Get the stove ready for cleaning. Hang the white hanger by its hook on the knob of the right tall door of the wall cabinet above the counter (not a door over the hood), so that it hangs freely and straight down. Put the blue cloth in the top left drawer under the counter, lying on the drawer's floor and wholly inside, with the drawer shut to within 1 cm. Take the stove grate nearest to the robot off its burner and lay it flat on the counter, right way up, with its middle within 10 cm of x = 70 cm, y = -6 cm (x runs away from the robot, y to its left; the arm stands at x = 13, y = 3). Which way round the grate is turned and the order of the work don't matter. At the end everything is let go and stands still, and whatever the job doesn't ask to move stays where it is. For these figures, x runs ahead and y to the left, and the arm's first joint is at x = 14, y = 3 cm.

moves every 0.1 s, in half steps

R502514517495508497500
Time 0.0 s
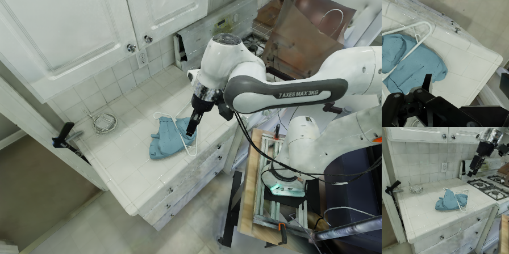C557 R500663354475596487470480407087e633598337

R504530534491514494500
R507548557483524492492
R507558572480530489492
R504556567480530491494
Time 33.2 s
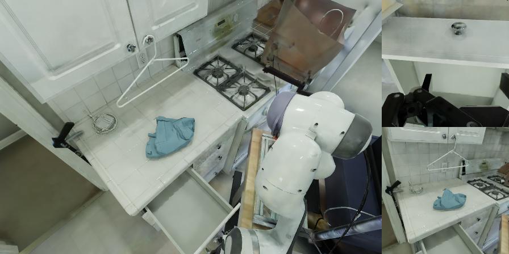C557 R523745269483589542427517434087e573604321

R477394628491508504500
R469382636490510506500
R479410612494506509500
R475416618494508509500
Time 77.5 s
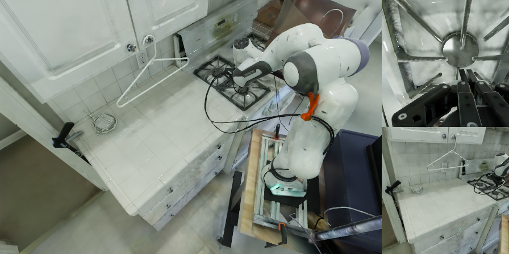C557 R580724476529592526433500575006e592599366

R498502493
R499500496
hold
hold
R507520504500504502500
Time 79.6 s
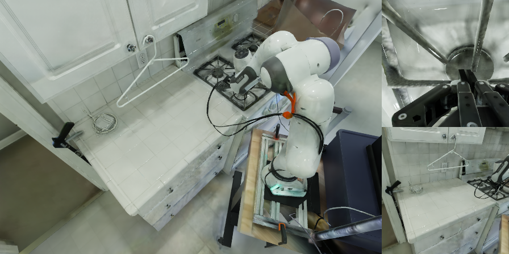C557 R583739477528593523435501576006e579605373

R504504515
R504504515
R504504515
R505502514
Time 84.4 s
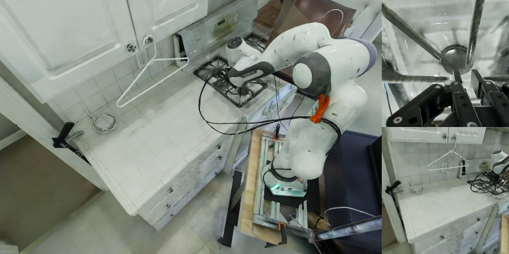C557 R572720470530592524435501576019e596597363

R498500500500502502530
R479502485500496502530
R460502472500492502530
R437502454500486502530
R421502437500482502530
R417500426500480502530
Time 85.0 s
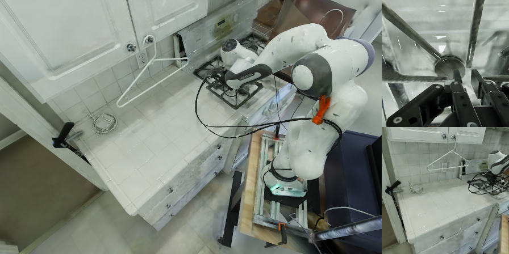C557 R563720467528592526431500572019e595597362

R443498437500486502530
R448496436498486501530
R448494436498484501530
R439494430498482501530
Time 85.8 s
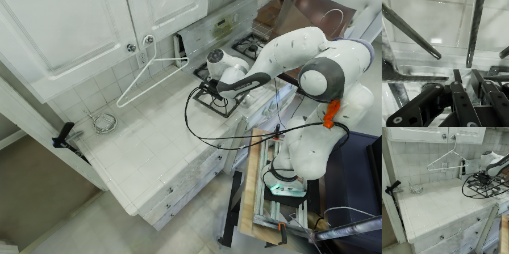C557 R545720454523592530422500562019e596596359

R450496434498484500530
R448496434498484500530
R446496433498484500530
R439496428498482500530
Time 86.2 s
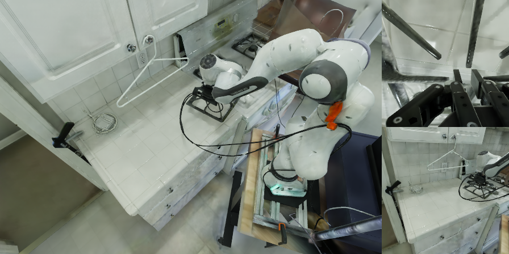C557 R533720446521592532416500555019e595596358

R454496437498486500530
R450496434498484500530
R446496433498484500530
R439496430498482500530
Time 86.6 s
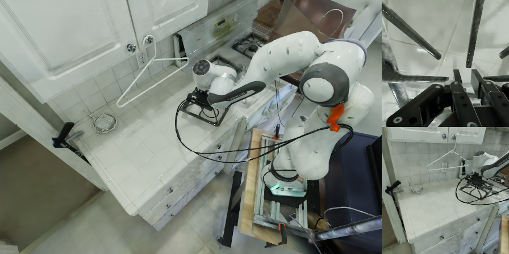C557 R524720438518592534412500547019e594596357

R451496439498486500530
R447496440498486500530
R443498439498486500530
R433498436498486500530
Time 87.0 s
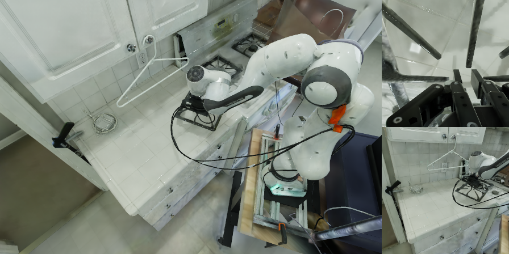C557 R515720430514592535408499540019e592596355

R445500445498488500530
R441504445499488498530
R440508444499488498530
R430510440499486498530
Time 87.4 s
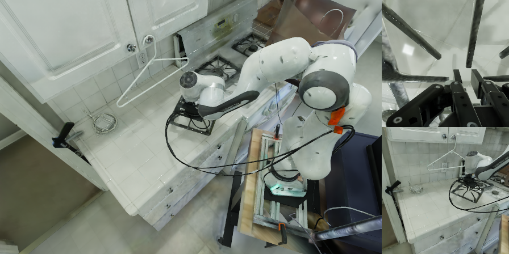C557 R506720423511592536406498533019e589597354

R446510452499488498530
R442516451499490498530
R440522450497490497530
R452522460497492497530
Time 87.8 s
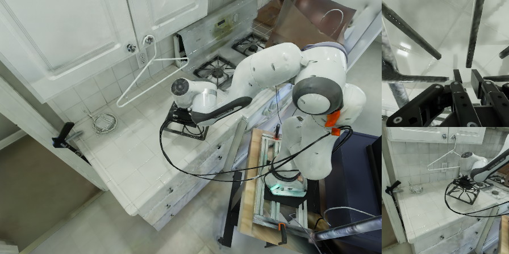C557 R497721416510592537404499529019e583598352

R447532456499492498530
R443542455499494498530
R455538464498496500530
R453544466498496500530
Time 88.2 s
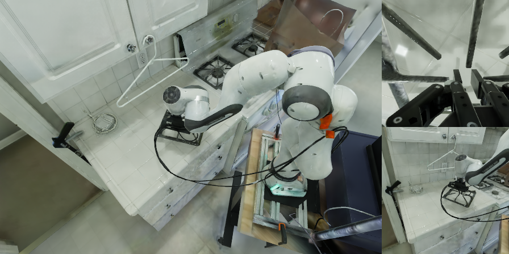C557 R489725410510592537403500526019e576600350

R456544469498498500530
R460542472498500500530
R465544473500500502530
R472542479500500502530
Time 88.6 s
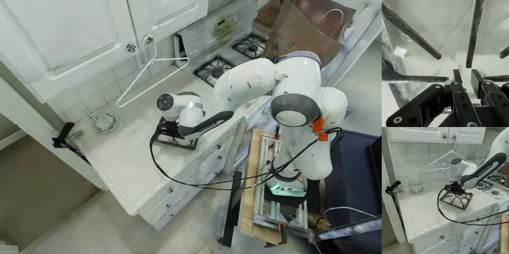C557 R483731406510592537403501525019e569603348

R483534484500502502530
R494530490498502501530
R498526493498502501530
R501524494498502501530
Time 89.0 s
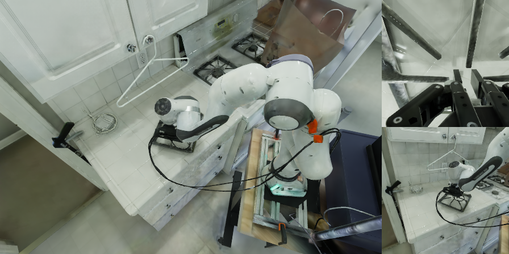C557 R481735405510592537403501525019e565605347

R503524495498502501530
R504526493498502501530
R504526493498502501530
R506522493498502501530
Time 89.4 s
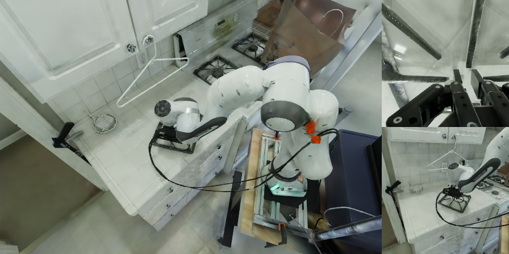C557 R481737405510592538403501525019e563606346

R506518493498502501530
R506514493497502503530
R506512493497502503530
R506512493497502503530
R508512494497502503530
R508512494498502501530
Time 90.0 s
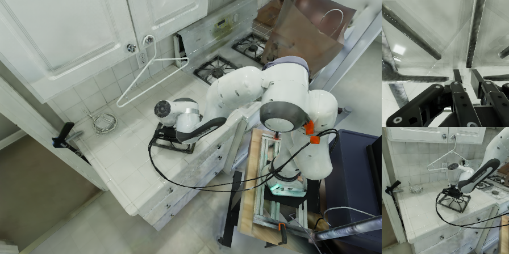C557 R481738405510592538403500525019e563607346

R508512494498502501530
R510512494496500501530
R510512494496500501530
R510512494498500501530
R510512494498500500530
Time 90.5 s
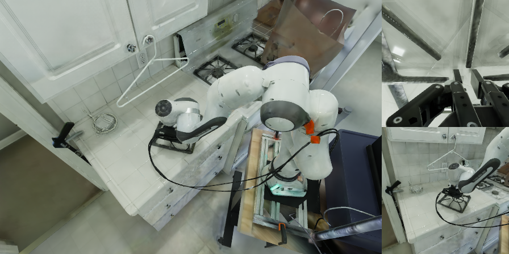C557 R481738405509593537403499526019e563606347

R510512494499500498530
R510512494499500498530
R510512494499500498530
R510512494499500498530
R510512494499500496530
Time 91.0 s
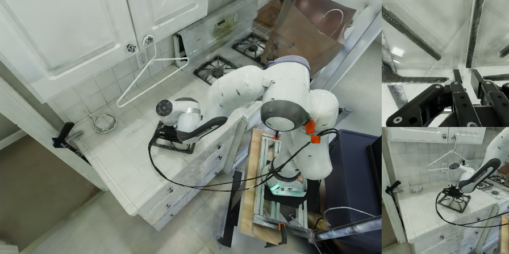C557 R481738405508593537403498526019e563606347

R510510494499500496496
R510510494
R510508494
R510506494
R507490487
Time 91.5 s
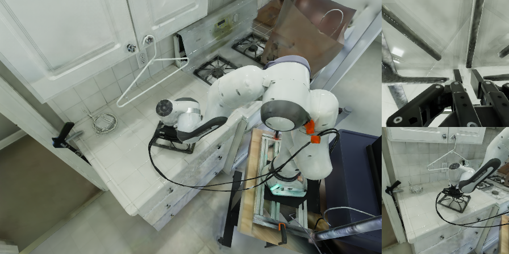C557 R481738405508593537403498526019e563606347

R507472481
R501448480
R501430478
R503404472501502496515
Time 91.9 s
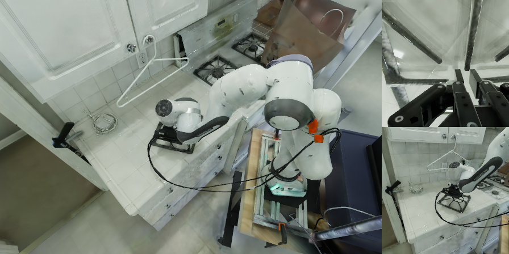C557 R480735402507593535403498525017e566604347

R504384466501502494515
R526370451503500495528
R546362437503500495519
R573368427505500495529
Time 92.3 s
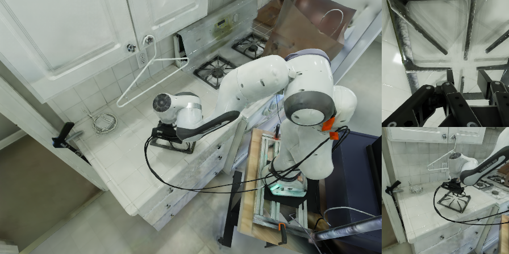C557 R481720393508594534403499526041e578599347

R597376423507500496523
R612384422507500496528
R618390422507500498519
R619390424507500498525
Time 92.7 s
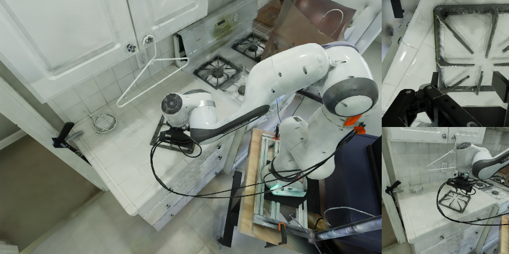C557 R494706379509594533403500526072e597595349

R619392426509500498516
R589418456509500498514
R557444485508500500507
R531468510508502500500
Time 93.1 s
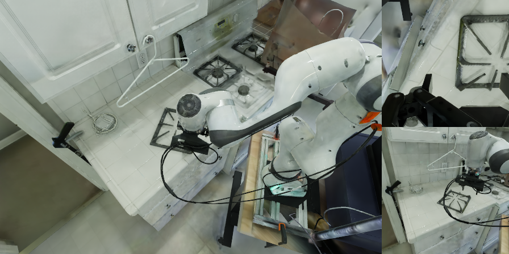C557 R505696369508594532403500525087e613595352

R517482523509502496500
R511484523511502497500
R506484524511502497500
R504484519509502498500
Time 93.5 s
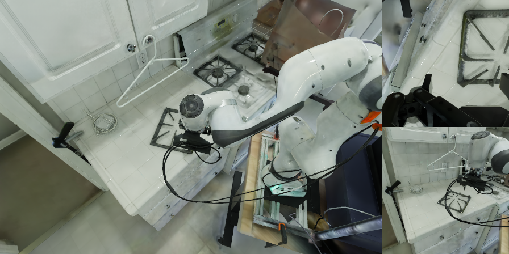C557 R507695371509593535403500525087e615595353

R500486510
R497488505
R495490503
R496494501
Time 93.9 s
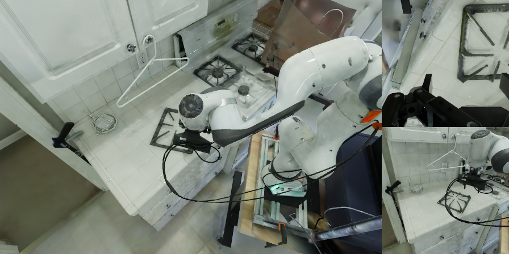C557 R507694372509593537403500526087e615595353

hold
hold
hold
hold
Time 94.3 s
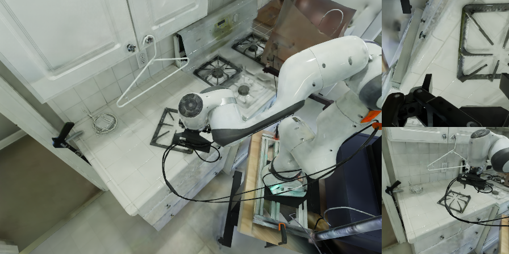C557 R507693372509593537403499526087e615595354

hold
hold
hold
hold
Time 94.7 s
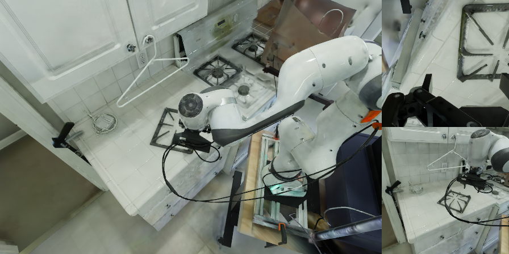C557 R507693372509593537403499526087e615595354

hold
hold
hold
hold
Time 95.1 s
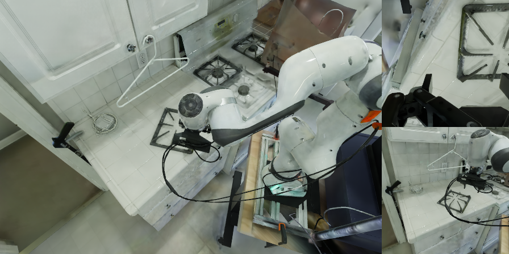C557 R507693372509593537403499526087e615595354

done
